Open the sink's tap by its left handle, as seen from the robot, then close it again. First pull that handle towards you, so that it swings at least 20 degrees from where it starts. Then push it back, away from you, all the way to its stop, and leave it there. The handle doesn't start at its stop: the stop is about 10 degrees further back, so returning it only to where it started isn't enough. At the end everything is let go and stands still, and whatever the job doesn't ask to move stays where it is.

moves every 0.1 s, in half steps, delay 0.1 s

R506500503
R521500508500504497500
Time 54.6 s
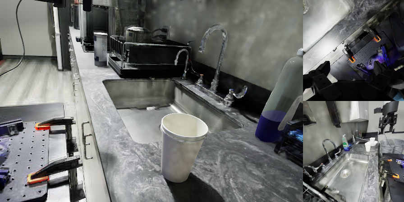C523 R457499370496600499471498404085

R545502515500506492500
R570504528502510484500
R591506541502514482500
R607506556505518479500
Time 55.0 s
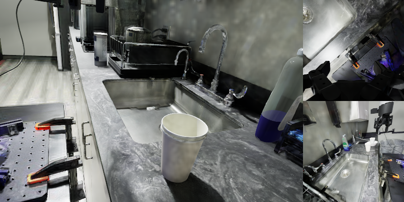C523 R469499374505600499465501406085

R621508570508518476500
R629512584511520473500
R636516600515522472500
R635522614518524472500
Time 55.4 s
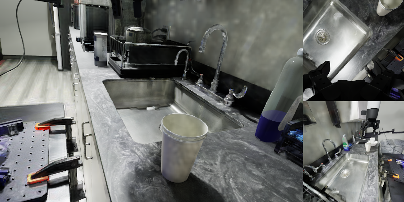C523 R489501385519598503455511411085

R631526630522522471500
R622530641526522472500
R610532652530522474500
R597536659533522477500
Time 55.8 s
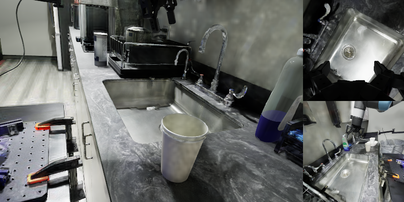C523 R516505412540591514446536424085

R580540664535518478500
R563544663535516481500
R546546660536514483500
R531546649537514487500
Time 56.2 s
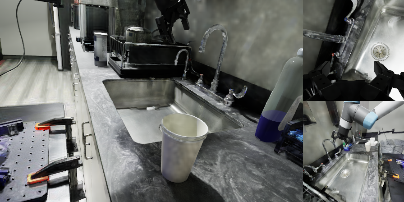C523 R529511437553581526444556438085

R517544638534510490500
R506542623531508492500
R497538607527506494500
R490534586524504496500
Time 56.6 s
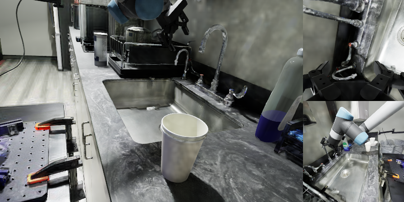C523 R533519463561569539446573458085

R490526565518502499500
R492518541511500500500
R492510521
R493506510
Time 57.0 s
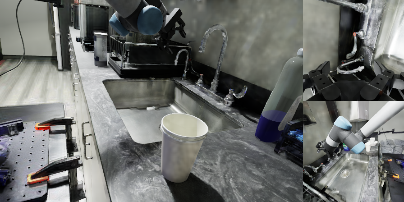C523 R532522470562564544446577465085

R494506505
R494506505
R494506505
R496504504
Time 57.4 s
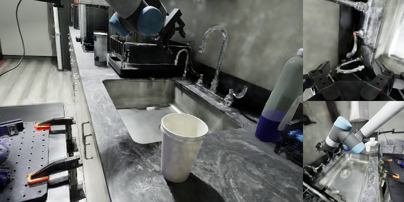C523 R532522471562564545446577465085

R497504503
hold
hold
hold
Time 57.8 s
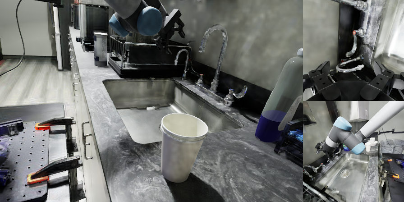C523 R531522471562564545446576465085

hold
R518514510
R563552534
R613600561
R639640575
R628646566
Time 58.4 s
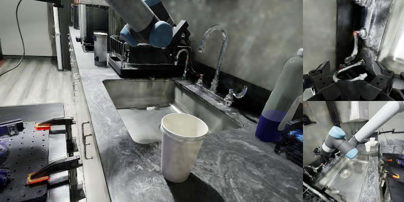C523 R547537481562565545446576465085

R591612541
R548554513
R520512495
R510496490
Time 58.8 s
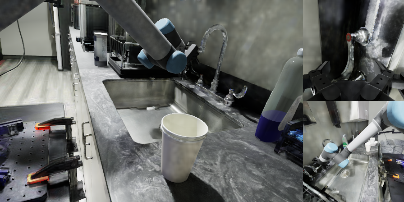C523 R557552487561565545445576465085

R510496490
R512496489
R509496492
R506496495
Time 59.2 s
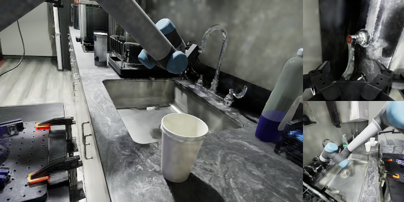C523 R558552487562565545446576465085

R503498497
hold
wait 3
R508504503499500499460
R515510508499500499460
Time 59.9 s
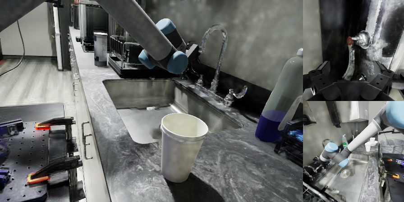C523 R558552486562565545446576465084

R522518512499500499460
R521524513500500500460
R511520509499500501474
R510520507499500501486
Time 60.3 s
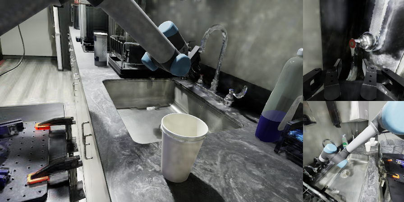C523 R562554488563564545447577465029

R511520509
R510518510
R503516506
R498516504
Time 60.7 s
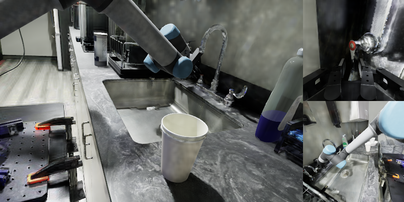C523 R564556489563564544447577465028

R496516501
R490514498
R485510495497490500500
R483504494494482497500
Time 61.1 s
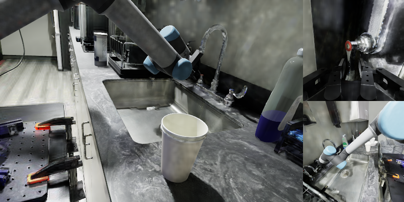C523 R563558489562564545447576464028

R485498492493478496500
R487498493496480496500
R487498493496482496500
R490498493497484497500
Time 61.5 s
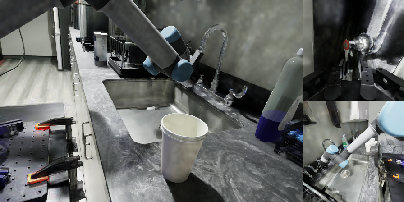C523 R561558488557564551455577455028

R490498493494486497500
R493498496496490498500
R492500494496490498500
R492500494499490499500
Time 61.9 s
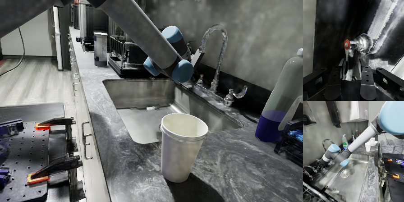C523 R560557487555564553459576450028

R493500493499490499500
R495500494499492499500
R495500494497492500500
R493500496496492498500
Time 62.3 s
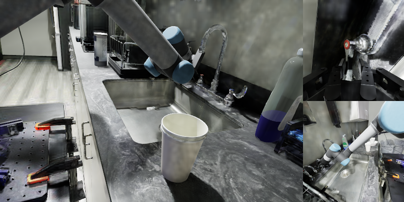C523 R560557486553564556463576447028

R493500496497490497500
R493500496497492497500
R495500494499490499500
R495500494497492500500
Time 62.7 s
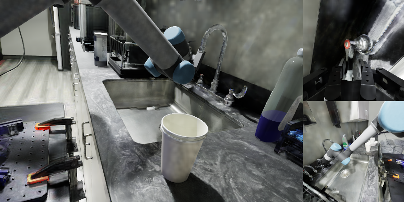C523 R559557485551564557468576444028

R495500494497492500500
R493500493497492500500
R493500493499492499500
R494500497
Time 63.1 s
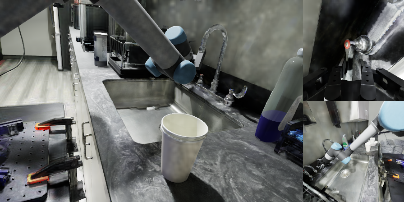C523 R559557484548564559471576441028

R496500498
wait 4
R498496504
R498490507
R504488513500502500500
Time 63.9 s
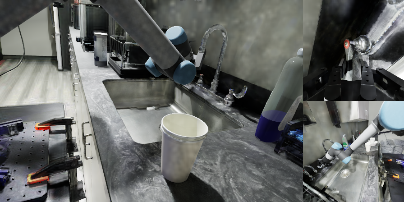C523 R558557484548564560472575441028

R504486519501504501500
R508490523504518504500
R508498526508530509500
R512506527510538510500
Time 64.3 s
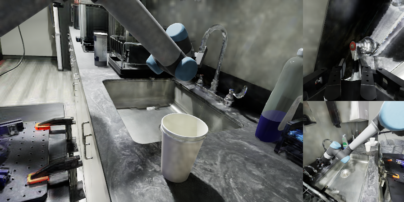C523 R560554485551564557467576444028

R513506529510538510500
R516506526511540509500
R516506526511540509500
R515506522513538507500
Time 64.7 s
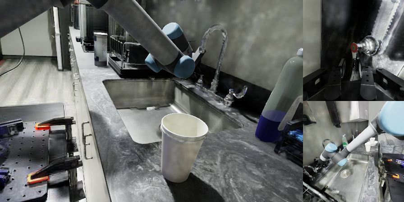C523 R565555488561564546448576462028

R515506522510536507500
R512508519513530507500
R512508519514524509500
R509504516515516508500
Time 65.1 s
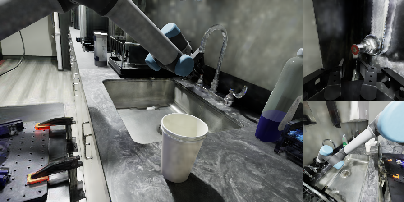C523 R569556489567565537438576480028

R508504517515514508500
R502500514510508505500
R498498513504502502500
R493494510501498499540
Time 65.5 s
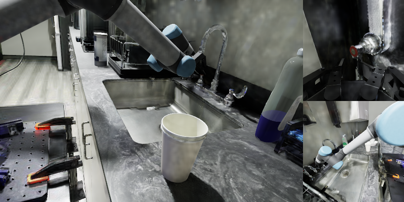C523 R570557490566565536434574489028

R488492508501498499540
R479482501501500499540
R469476496500500500540
R452462487501500499533
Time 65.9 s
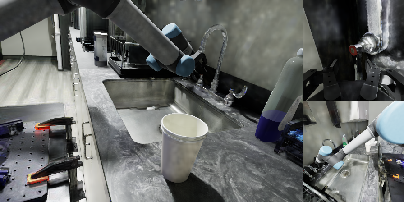C523 R568555488567565536434574489064

R441454484501498499521
R431442477501498499510
R429440477
R448458489
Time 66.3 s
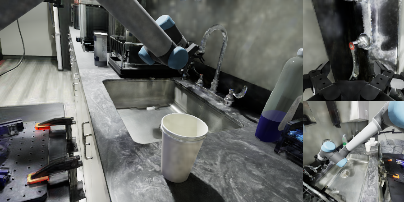C523 R559547484567565537434574489085

R473480503
R493496513
R493498513
R491500511
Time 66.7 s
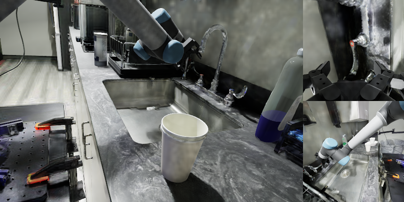C523 R555544482567565537434574489085

R491500511
R496500507
R498500504
hold
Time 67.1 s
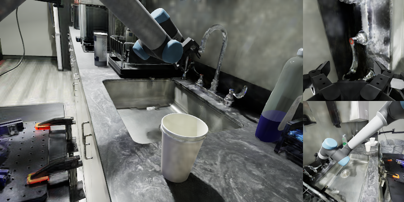C523 R555543483567564537434575489085

hold
hold
hold
hold
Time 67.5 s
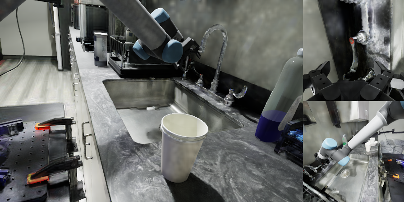C523 R554543483567564537434575489085

hold
hold
hold
hold
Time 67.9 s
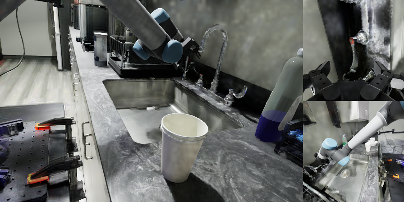C523 R554543483567564537434575489085

hold
hold
hold
hold
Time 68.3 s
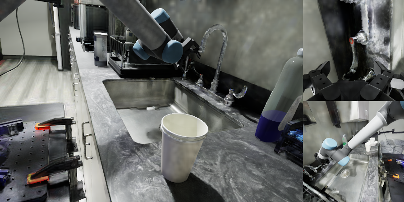C523 R554543483567564537434575489085

done
